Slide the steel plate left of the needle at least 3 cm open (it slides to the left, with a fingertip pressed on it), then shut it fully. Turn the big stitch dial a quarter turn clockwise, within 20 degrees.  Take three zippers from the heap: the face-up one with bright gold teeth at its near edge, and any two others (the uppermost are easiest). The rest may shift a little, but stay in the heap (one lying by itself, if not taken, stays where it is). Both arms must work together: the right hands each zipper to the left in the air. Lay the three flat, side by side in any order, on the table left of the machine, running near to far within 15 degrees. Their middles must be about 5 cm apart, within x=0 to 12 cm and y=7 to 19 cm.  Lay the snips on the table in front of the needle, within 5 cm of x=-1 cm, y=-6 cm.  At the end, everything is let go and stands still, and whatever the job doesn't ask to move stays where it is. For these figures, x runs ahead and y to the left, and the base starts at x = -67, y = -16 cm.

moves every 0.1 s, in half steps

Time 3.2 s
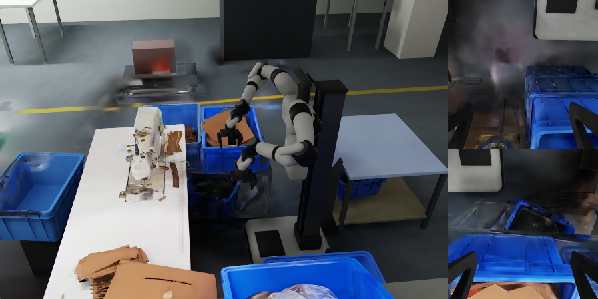C534 R505800699498600499401498489089e552714761 L518802611504600500599496513089e574713562

R499498508496500500460 L490498497508494505460
R498496518492500499460 L479498494515488510460
R492492537486504501468 L464498482522478516460
R491490547482504500489 L458498478532472519460e533476493
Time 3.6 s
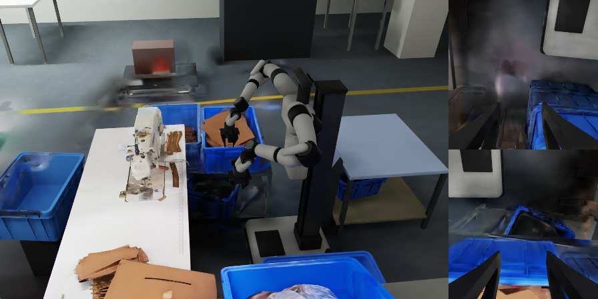C534 R504800701499600492401498488043e556712763 L513800611496599511598501520038e577713560

R489488565478506500500e563440511 L451498469536468522461e532470497
R488488573472506499500e564440505 L444494462536466524478
R482480581472508501500 L437490467537466526500
R482480579472508501500 L443496468538464522500
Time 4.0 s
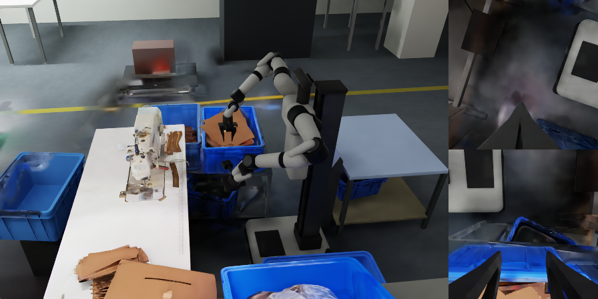C534 R502797714500595470400497491042e568701765 L500799606472588538589509545000e583709560

R482482577472506501500 L445498466538464522500
R488486575470506497500 L441494468538466524500
R491486567472506497500 L443496468538466524500
R492488561476504497500 L445498468538466524500
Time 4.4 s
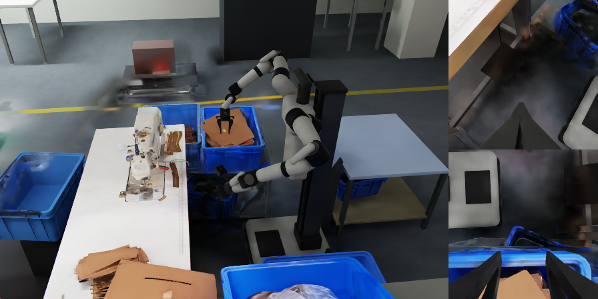C534 R499795728499587450400497495042e571699765 L488797600447568551574507567000e583712559

R497490546480502498500 L453500473532470519500
R494490536484502500500 L458500481528474517500
R497492524488502499500 L465496490523482514500
R498492518490500499500 L473498491517486510500
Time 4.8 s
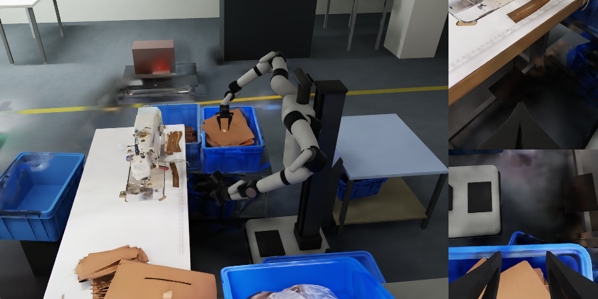C534 R498794735499581442400497497042e570701766 L480796597432551553562501578000e582718558

R497494512 L485500494510490505500
R498496504 L492500497504496502500
R498494496 L496500498
R498492496 L496500500
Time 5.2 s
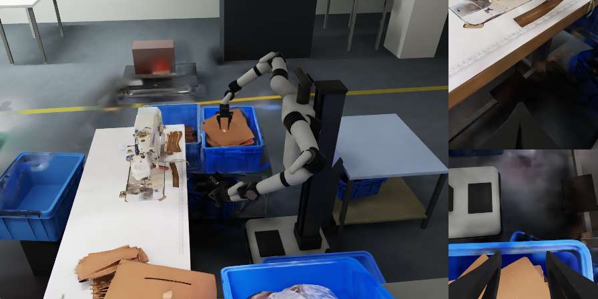C534 R498794737499581441400497497042e570701766 L479796596430549553561500580000e581719558

R498494496
R498494496
R498494498
R498496500
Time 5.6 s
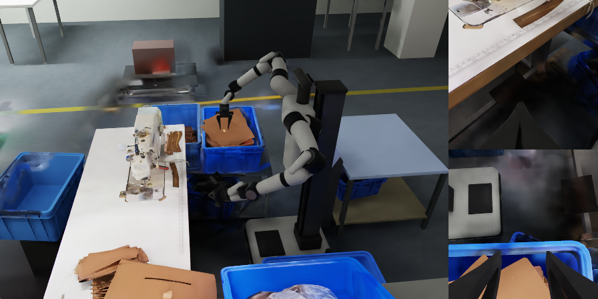C534 R498794737500580440400497497042e569701766 L479796596430549553561500580000e581719558

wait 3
B505499500
B510499500
B515498500
B518497500
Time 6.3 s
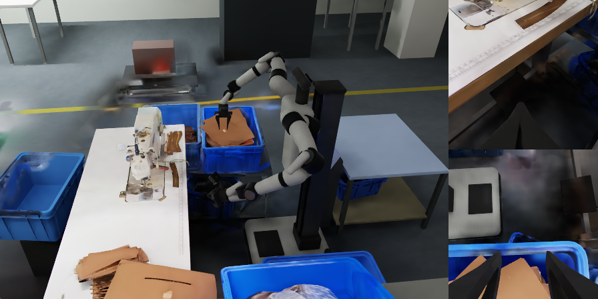C534 R496794737500580440400497497042e568701766 L477796596430549553560500580000e579719558

B519497500
B519496500
B519496500
B519496500
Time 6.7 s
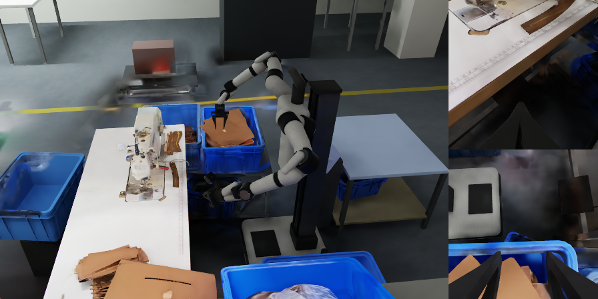C534 R491794737500580440400497497042e563701766 L472796596430548553560500580000e574719558

B519496499
B519497499
B519497500
B519497500
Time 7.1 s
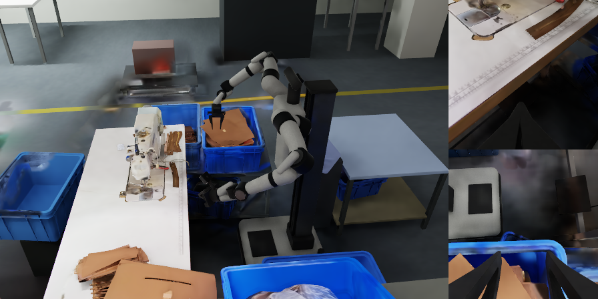C534 R486793737500580440400497497042e558701766 L467796596430548553560500580000e569719558

B519496500
B519496500
B519496500
B519496500
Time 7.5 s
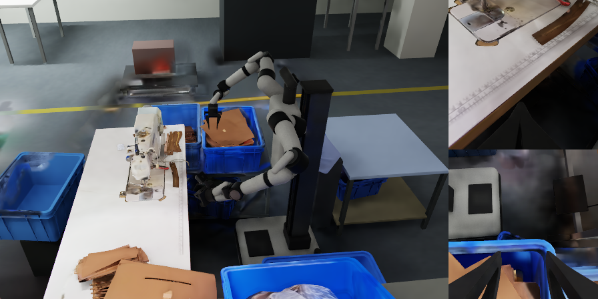C534 R482793737500580440400497497042e553701766 L463796597430548553560500580000e565719558

B518496500
B518496500
B518496500
B519497500
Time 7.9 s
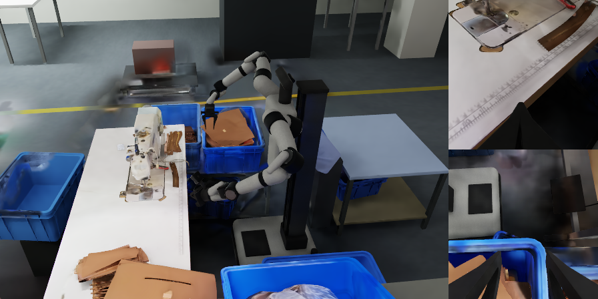C534 R476793737500580440400497497042e548701767 L457796597430548553560500580000e560719559

B519497499
B519497499
B519496500
B519496500
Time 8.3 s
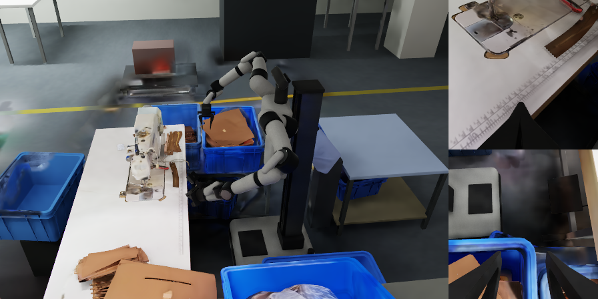C534 R471793737500580440400497497042e543701767 L452796597430548553560500580000e555719559

B519496500
B519496500
B519496500
B519496500
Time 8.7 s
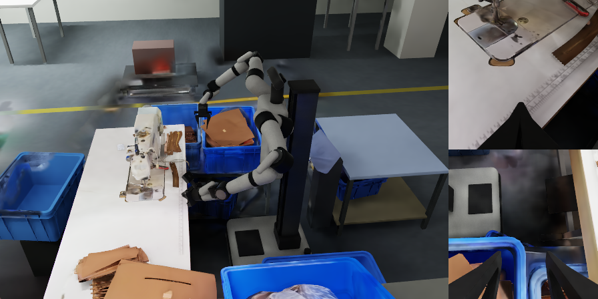C534 R466793738500580440400497497042e538701767 L447796597430548553560500580000e550719559

B519496500
B519496500
B519497499
B519497500
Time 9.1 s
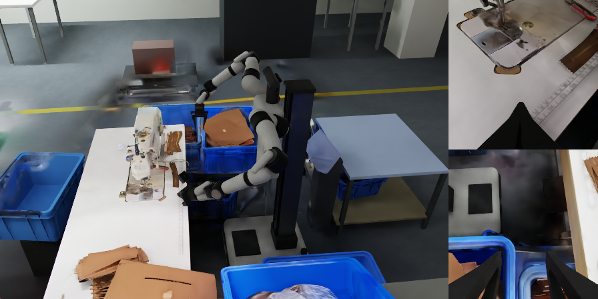C534 R461793738500580440400497497042e533701767 L442796598430548553560500580000e545719559

B519497500
B519496500
B519496500
B519496500
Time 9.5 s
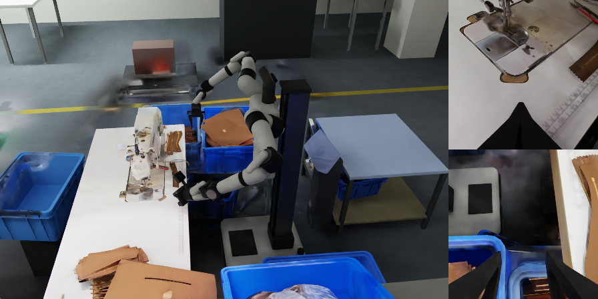C534 R457793738500580440400497497042e529701767 L438796598430548553560500580000e541719560

B519496499
B519496499
B519496500
B519496500
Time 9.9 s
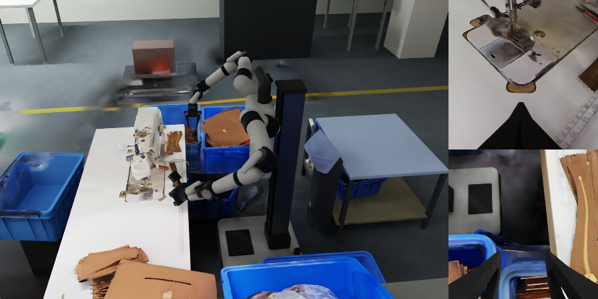C534 R452793739500580440400497497042e524701768 L433796598430548553560500580000e535719560

B519497500
B519497500
B519497500
B519496500
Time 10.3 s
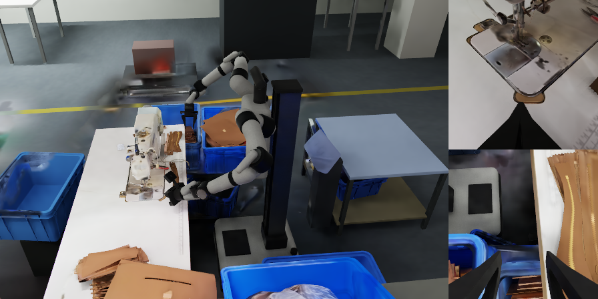C534 R447793739500580440400497497042e519701768 L428796598430548553560500580000e530719560

B519496499
B519496499
B519496499
B519496500
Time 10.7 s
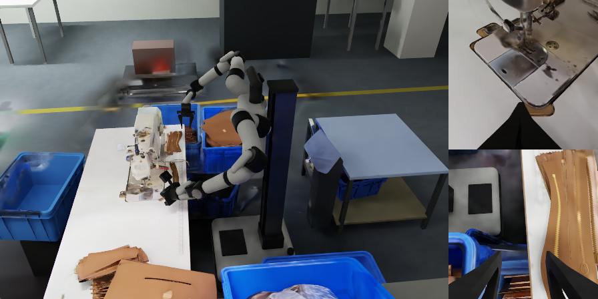C534 R442793739499580440400497497042e514701768 L423796599430548553560500580000e525719560

B519496500
B519496500
B519496500
B519496500
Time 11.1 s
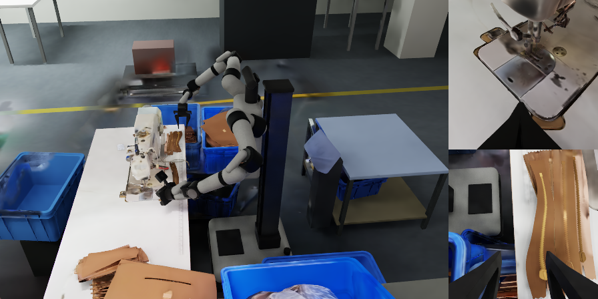C534 R438793739499580440400497497042e509701768 L418796599430548553560500580000e521719561

B514497500
B509498499
hold
hold
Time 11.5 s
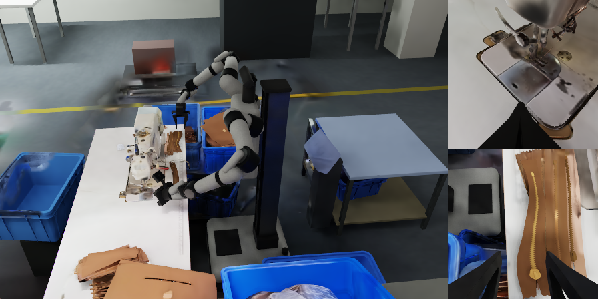C534 R434793739499580440400497497042e506701768 L415796599430548553560500580000e517720561

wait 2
R496500502500500498500 L493506505
R491502505500500496500 L487514511
R477504510501502494500 L478526522
R470508515503502490500 L475538530
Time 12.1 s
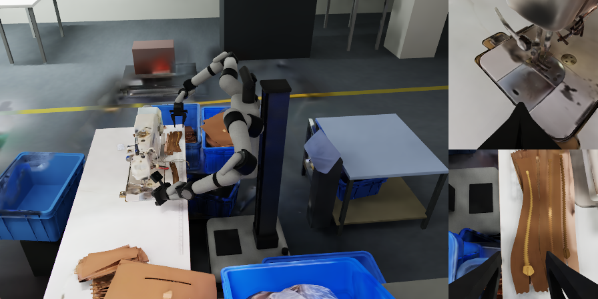C534 R431793741502581441400500497042e504703769 L412799601430548553560500580000e515724561

R466510517501502488500 L479538530
R466512515499502486500 L483532524
R472514513501502486500 L491524509
R477512508501500490500 L496520504
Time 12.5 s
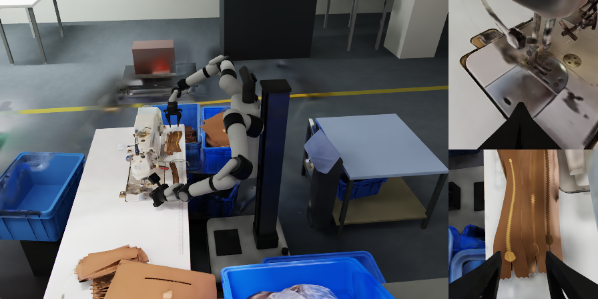C534 R424794744507581442400508498042e499708769 L409804605430548553560500580000e512730562

R483508504501500492500 L498518500
R489508505501502494500 L498516500
R498508502 L500508500
R502506502 L500504500
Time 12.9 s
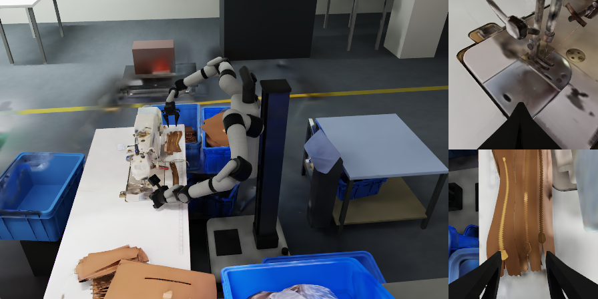C534 R422794745509581442401510498042e496710768 L409806605430548553560499580000e511732562

R502506502
R502506502
R502506502
R502506500
R502504500
hold
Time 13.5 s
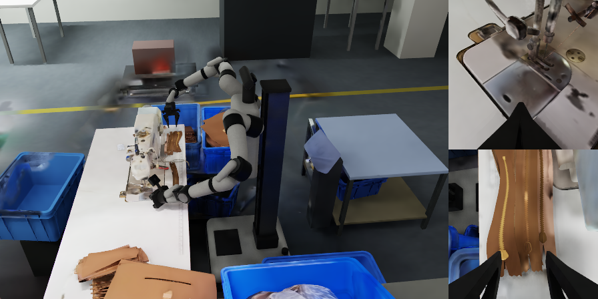C534 R422795745509581442401510498042e496710768 L408806606430548553560500580000e511732562

hold
L500504500
L500508500
L502508500
L504508500
L504508500
L504508500
L504508500
L502506500
L502506500
L504506500
L504506498
L502506498
L502506500
L502506500
L502506498
R500508498 L505506490
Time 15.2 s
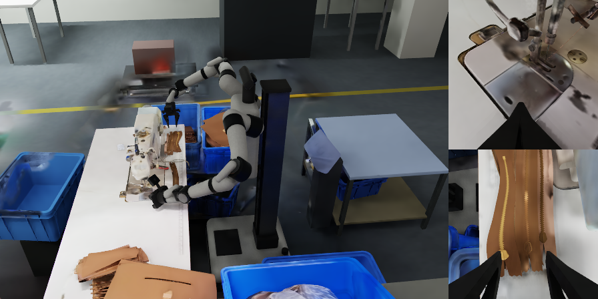C534 R422795745510581442401511498042e496711768 L408806606430547553560500580000e511732562

R498518496 L506504483
R499534492 L507506471
R497544488500498500500 L508506463
R495542489 L508506457
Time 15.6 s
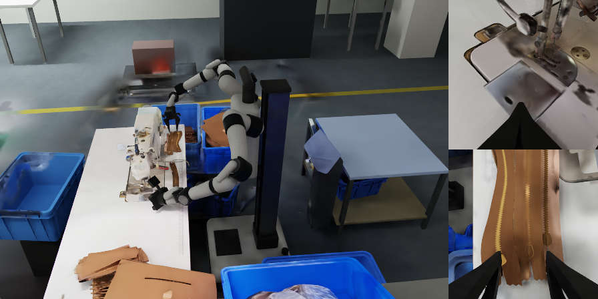C534 R423802744512581442401513498042e494714768 L408806602430547554561500579000e511732562

R495534489 L508506457
R492520495 L508506459
R494518497 L508506459
R498518498 L510506463
